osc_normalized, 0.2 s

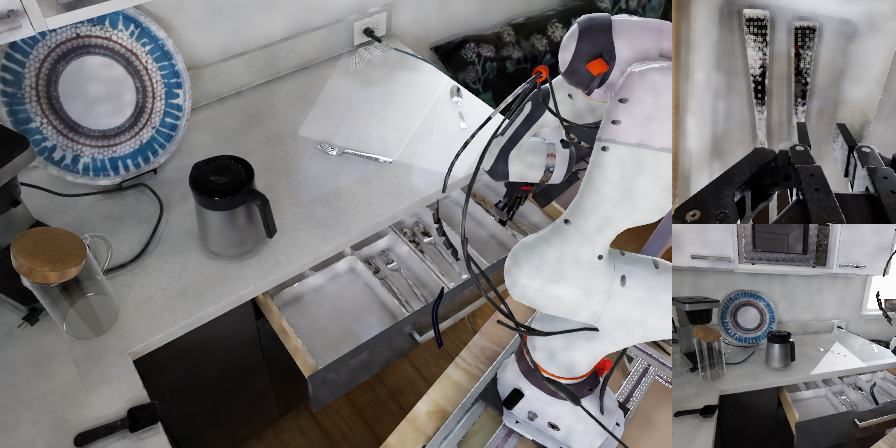R 301 -410 -115, -1 5 -100, 6 100 5, 25. Camera -39 558 936, 46 -46 -76, -71 -71 0

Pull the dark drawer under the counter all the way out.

[0.002, 0.001, -0.027, 0.000, 0.000, 0.000, 0.45]
